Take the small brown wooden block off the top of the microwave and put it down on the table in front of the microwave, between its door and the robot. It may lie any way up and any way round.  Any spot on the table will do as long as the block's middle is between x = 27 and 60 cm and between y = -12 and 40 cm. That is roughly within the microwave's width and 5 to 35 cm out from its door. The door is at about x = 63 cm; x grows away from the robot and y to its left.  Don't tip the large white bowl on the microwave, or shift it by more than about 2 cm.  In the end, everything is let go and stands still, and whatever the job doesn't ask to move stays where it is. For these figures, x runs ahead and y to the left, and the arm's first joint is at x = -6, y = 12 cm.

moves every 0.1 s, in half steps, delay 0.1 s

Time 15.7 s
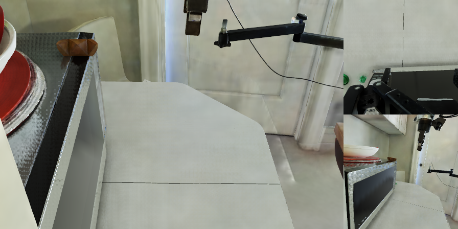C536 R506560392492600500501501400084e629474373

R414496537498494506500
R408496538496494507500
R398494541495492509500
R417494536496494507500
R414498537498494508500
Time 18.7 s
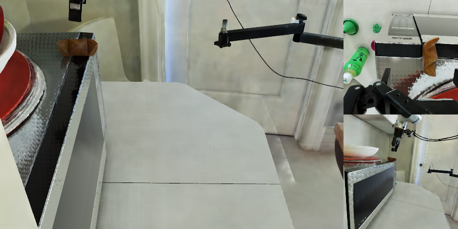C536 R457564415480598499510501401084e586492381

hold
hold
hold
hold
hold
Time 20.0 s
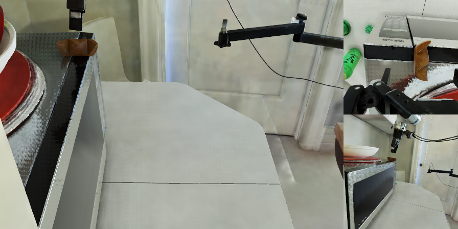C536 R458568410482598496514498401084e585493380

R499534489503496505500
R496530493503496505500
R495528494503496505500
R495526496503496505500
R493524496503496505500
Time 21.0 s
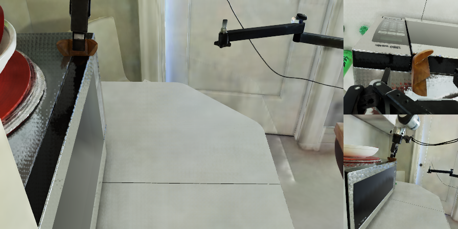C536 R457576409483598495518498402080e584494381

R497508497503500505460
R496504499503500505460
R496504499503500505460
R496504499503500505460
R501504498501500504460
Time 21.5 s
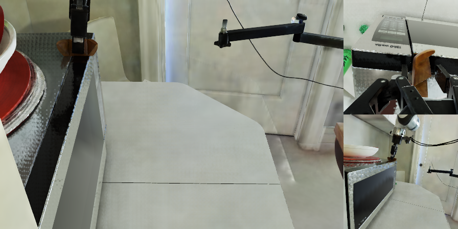C536 R456577409482598496518499402031e584494380

R503502497501500502469
R506500495499500502476
R506500495500500500476
R507502496500500500476
R507502496
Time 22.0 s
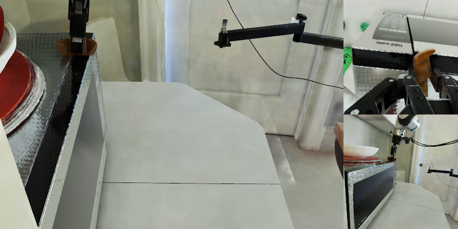C536 R456577409480598496518500402024e584494380

R507502498
R504502499
hold
hold
hold
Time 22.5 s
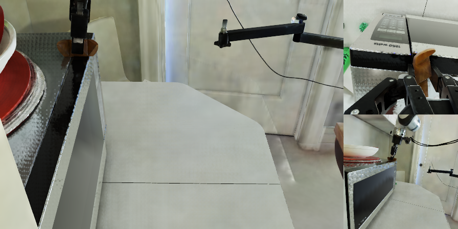C536 R457577408480598496518499402024e585493380

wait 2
R506482502
R510464503
R537438502
R564414502
R591424502
R608444500
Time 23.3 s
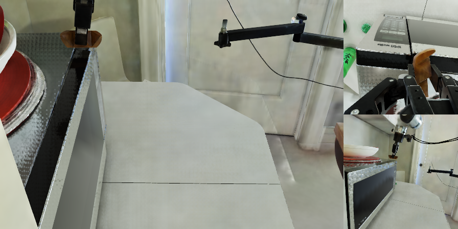C536 R461570409480598496518499402024e590490379

R617468499
R590484497
R577510500
R568530503
R569548506506498502490
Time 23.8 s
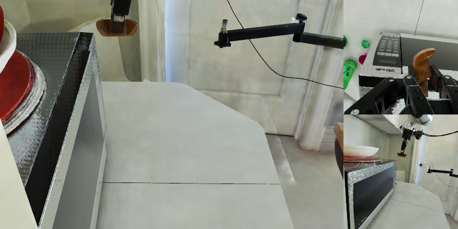C536 R478569409482598494518497402024e603482378

R552536507505498504490
R541540508505500504490
R535546508505500504490
R533560508505500504490
R523544507505498504490
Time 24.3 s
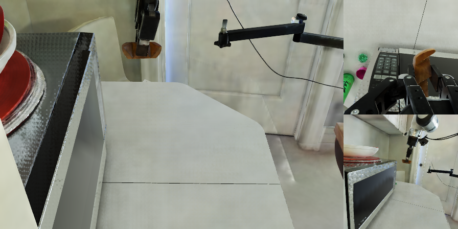C536 R488582409483598494517497402024e607480377

R517550507505498506490
R510552507503498505490
R510564507
R502548507
R495556509
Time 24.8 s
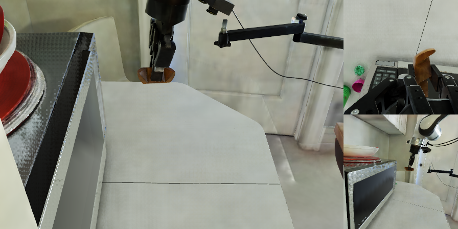C536 R494595409483598495518498402024e606480378

R489564509
R486578511
R485562510
R481566509
R477568508
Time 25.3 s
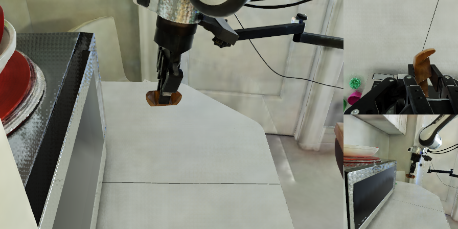C536 R497610409483598495518499402024e601483378

R477578506
R476562505
R476568505
R474572505
R472582504
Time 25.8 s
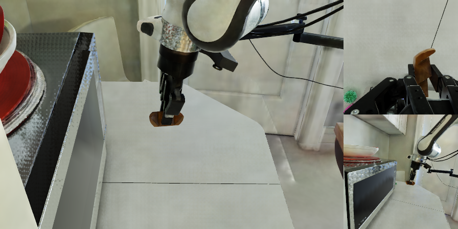C536 R498622410483598496518499402024e594487380

R472564502
R470568502
R468572503
R466570503500500506490
R463570504500500506490
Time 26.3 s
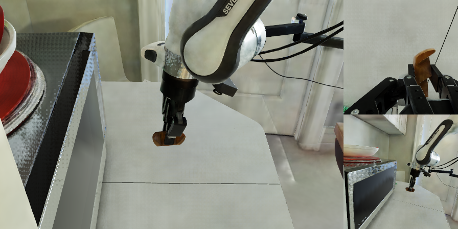C536 R499637410483599497518500402024e586492382

R462564503498498506490
R458554502498498506490
R456540502498498506490
R456532502498500508490
R456526500498500508490
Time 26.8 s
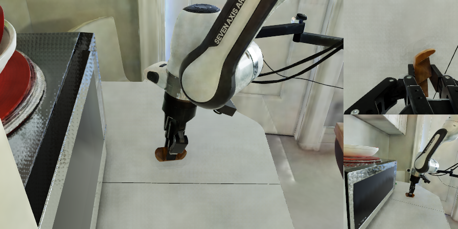C536 R500648410483599497518500402024e580498384

R458522500496500507490
R458520500496500505490
R458518500496500505490
R458518500498498506490
R458520500498498508490
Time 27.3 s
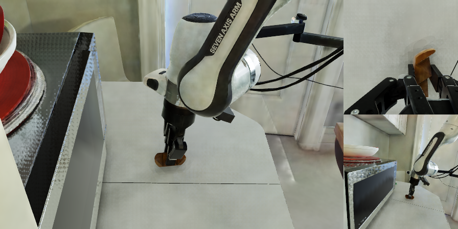C536 R499651410484599497518500402024e578501385

R461516499498500508490
R461510499498500508490
R461504499496500505490
R461504499496500505490
R463504500496500505490
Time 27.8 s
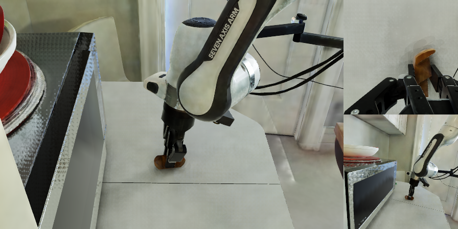C536 R499652410483599497518501402024e577502386

R463504500496500505490
R469504499
R477504500
R490504499
R497504497
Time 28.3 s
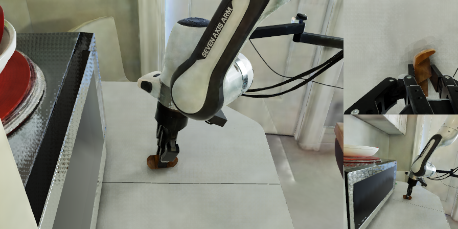C536 R494652410480598496518500402024e576503387

R503504497
R505504497
R505504497
R505504497500498500540
R505502497500500500540
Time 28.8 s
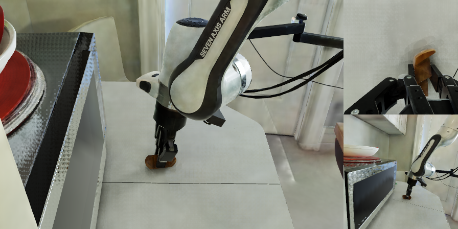C536 R494653410481598496518499402029e576504388

R505500497500500500540
R504492501500500500540
R503464505502500501540
R507438506501500502532
R512410508501500502522
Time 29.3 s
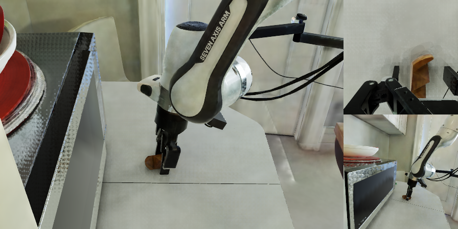C536 R494653410480598496518499402075e577502387

R523386507502500501513
R534384504
R539388501
R540412497
R537434494
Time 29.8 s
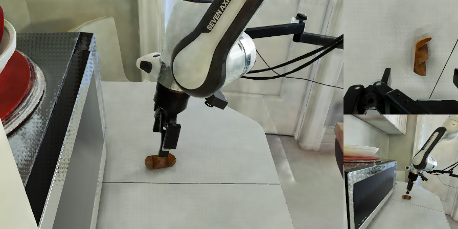C536 R494639412478598495518499402083e583496386

R535456494502500494500
R531470494502500494500
R526476495502500494500
R524478497502500494500
R521476498
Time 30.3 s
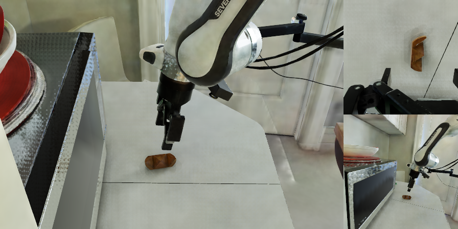C536 R496636411479598495518499402083e586493384

R521476498
R520476497
R514482496
R509490496
R504498499
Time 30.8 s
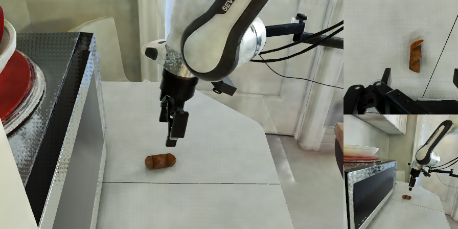C536 R498633411481598496518499402083e588491384

hold
R498506501
R495504503
R495504503
R495504503
R495504503
R495504503
R495504503
R495504503
R495504503
R493504502
R493502502
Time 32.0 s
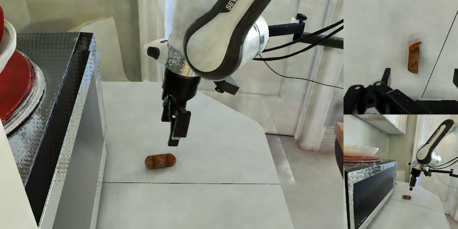C536 R499633411481598496518499402083e589491383

R495502503
hold
hold
hold
hold
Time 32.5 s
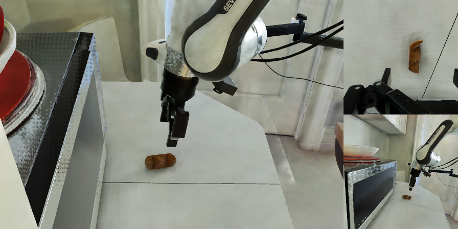C536 R498633411481598496518499402083e588491383

hold
hold
hold
hold
hold
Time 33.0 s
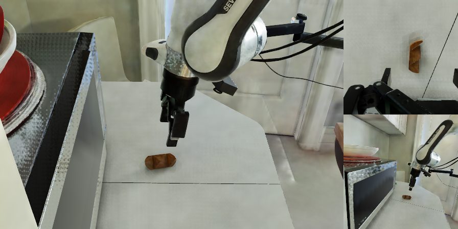C536 R498633411481598496518499402083e588491383

hold
hold
hold
hold
hold
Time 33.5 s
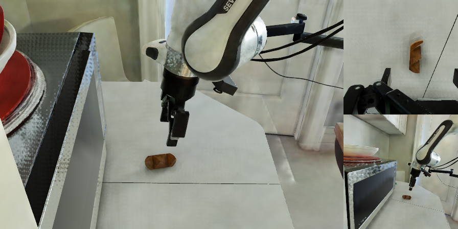C536 R498633411481598496518499402083e588491383

done
